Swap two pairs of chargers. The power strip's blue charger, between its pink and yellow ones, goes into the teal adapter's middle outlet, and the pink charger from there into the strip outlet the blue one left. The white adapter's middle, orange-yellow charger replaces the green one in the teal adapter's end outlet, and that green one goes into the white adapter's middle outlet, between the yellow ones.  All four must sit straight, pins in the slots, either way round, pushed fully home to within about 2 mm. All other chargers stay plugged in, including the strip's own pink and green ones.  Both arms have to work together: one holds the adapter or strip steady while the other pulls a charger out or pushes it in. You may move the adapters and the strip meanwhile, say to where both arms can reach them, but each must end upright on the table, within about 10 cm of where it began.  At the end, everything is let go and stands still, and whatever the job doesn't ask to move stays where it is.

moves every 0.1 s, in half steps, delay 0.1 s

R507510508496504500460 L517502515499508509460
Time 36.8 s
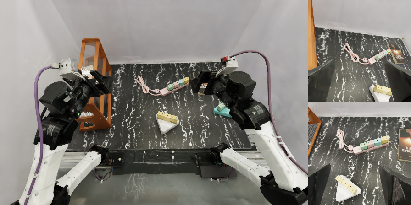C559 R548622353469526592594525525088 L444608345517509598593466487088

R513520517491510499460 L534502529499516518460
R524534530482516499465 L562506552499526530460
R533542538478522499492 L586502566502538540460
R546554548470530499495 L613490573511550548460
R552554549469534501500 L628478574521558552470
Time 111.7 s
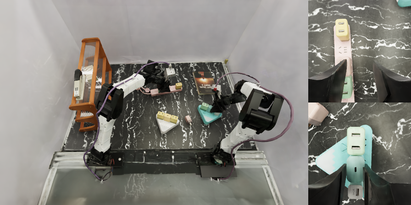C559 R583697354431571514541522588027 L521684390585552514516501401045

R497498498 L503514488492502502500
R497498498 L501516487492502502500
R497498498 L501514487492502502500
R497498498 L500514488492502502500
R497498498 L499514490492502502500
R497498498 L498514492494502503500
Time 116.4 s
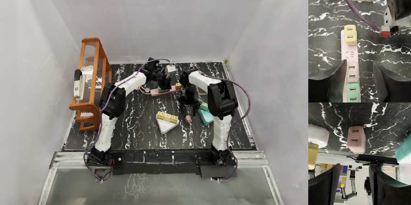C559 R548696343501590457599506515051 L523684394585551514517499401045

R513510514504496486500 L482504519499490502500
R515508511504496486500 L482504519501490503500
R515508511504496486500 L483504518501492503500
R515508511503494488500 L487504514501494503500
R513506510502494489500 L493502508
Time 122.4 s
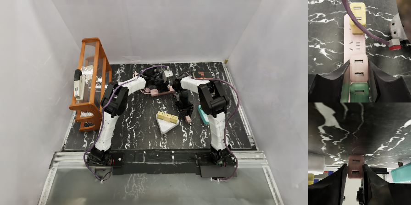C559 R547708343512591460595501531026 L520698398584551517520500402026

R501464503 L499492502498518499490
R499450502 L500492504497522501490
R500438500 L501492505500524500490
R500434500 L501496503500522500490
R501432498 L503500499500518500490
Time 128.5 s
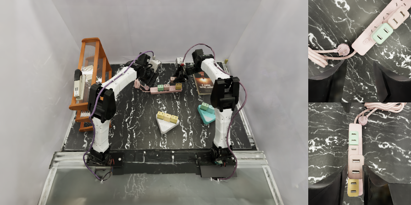C559 R525676399409541499493487599026 L489683398538580546576500436045

L502508501
R502504501 L503508499
R503504499 L503508499
R503504499 L504508498
L505508499
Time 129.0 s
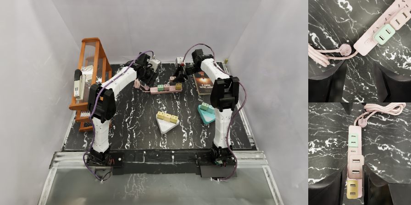C559 R524676399409541499493486599026 L489683399538580546577501436045

L503508499
L503508499
L503506499
L503506499
R503510499498498499490 L504520500498502499460
R504520500497498498490 L507534500498500499460
R505528499495496497490 L507546500498500499467
R506530497495494497490 L506558497
R506524497495496497490 L506564494
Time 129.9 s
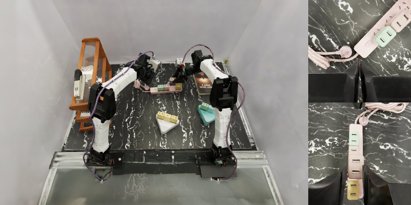C559 R524680399409541497492490599026 L489685399538580547577501436000

R506518497 L507564495
R506514497497498498490 L509562496497500498500
R505512499496498500490 L509560496
R505518499494498499490 L514558499
R505522499492498498490 L521556500
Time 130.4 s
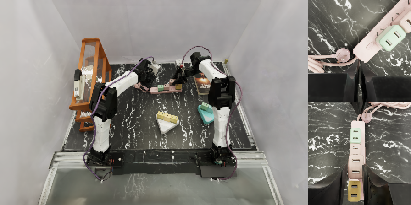C559 R524683399409542495491493599026 L489694400538580547577501436000

R504522498491498499490 L523552500
R506526497489498498490 L522548499
R506532497489500498490 L518544492
R507538495488500497490 L515540490496500500500
R506540494490500494490 L507536488495498501500
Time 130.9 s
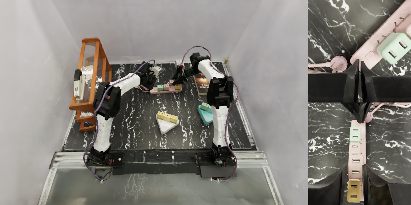C559 R524684400408540493491496600026 L492700401539579547577500436000

R506544494490498494490 L504534486494498503500
R507542492491498492490 L502530485494498503500
R508542493492500491490 L502524485494500503500
R509542492493500489490 L501524487
R509542492493500489490 L501522487
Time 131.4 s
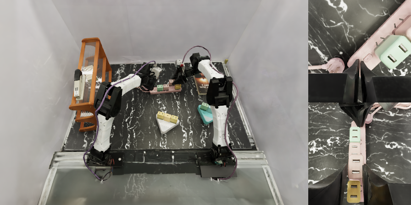C559 R524684400408538493491497600026 L492702401539580546578499437000

R509542492493500489490 L501522487
R509542492493500489490 L501520487
R509542492493500489490 L501520487
R509540492493500489490 L501520487
R508538491494500490490 L498520487
R508536491493500492490 L498520487
R508536491493500492490 L495518488
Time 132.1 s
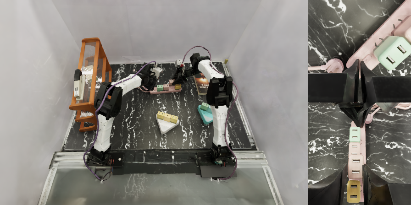C559 R524684400407536493491497600026 L493702401539579547578499437000

R508536491493500489490 L495518488494500503500
R506536490493500489490 L494518487494500503500
R501516494496498495490 L494518487494500503500
R502484501 L494518487494500503500
R502470504 L491518488494500503500
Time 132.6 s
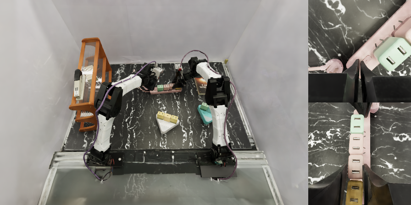C559 R525693399410543490490501599026 L493702401539579547577499437000

R502472504 L491518488494500503500
R501472503 L491518488494500503500
R498474503 L489518487493500505500
R496476502 L487518486493500505500
R496478502 L487518486493500505500
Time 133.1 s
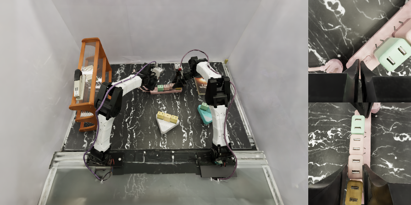C559 R525692398411543490489502599026 L494702401540579548577499437000

R495482504 L487518486493498505500
R495482504 L487518486493498505500
R499484502502504504490 L487518486493500505500
R500484500502506504490 L487518486493500505500
R501488498502506504490 L487518486493500505500
R501490498 L487518486493500505500
R500494500 L487518486493500505500
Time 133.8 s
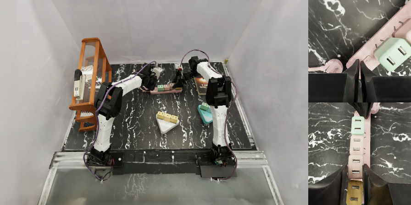C559 R525691398410543491491501600026 L494702401540578548577499437000

R499502502 L487518486493500505500
R499506502 L487518486493498505500
R500508500 L487518486493498505500
R500510500 L487518486493500505500
R500512500 L487518486493500505500
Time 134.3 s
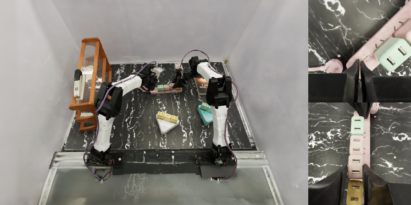C559 R525692398410543492492501600026 L494702401540578548577499437000

R501516498499500502490 L487518486493500505500
R504522498498502499490 L487518486493500505500
R504520498 L487518486493500505500
R502520497 L487518486493500505500
R503516499 L487518486493500505500
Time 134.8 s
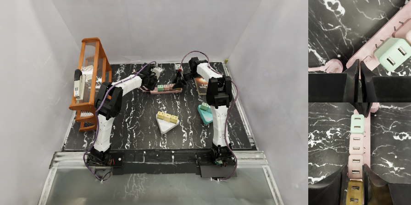C559 R525693398410543492492501600026 L494702401540578548577499437000

R504516498 L487518486493500505500
R504516498 L487518486493500505500
R504516498 L487518486493500505500
R504514498 L487518486493500505500
R503514499 L487518486493500505500
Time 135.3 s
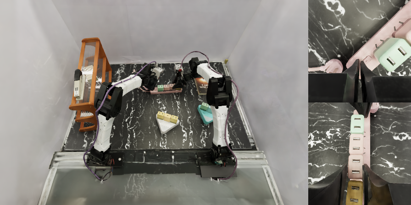C559 R525693398410542493492500600026 L494702401540578548577499437000

R503514499 L487518486493500505500
R503514499 L487518486493500505500
R502514497 L487518486493500505500
R502514497 L487518486493500505500
R502512497 L487518486493500505500
